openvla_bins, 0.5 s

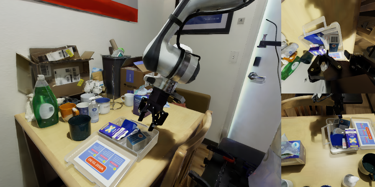R 19 134 597, -41 89 20, 57 42 -70, 70. Camera 451, 5 -94 -32

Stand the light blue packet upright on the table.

129 133 123 122 120 128 199
